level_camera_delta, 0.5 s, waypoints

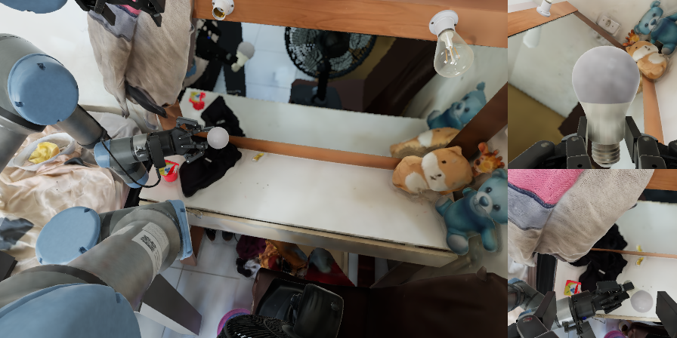R -228 302 559, 7 89 45, 99 -3 -10, 87. L -125 640 565, 98 -3 20, 14 82 -55, 35. Camera 913, -1 82 57, 100 1 0

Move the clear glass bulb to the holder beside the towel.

R611524555515549538500 L500500500500500500465
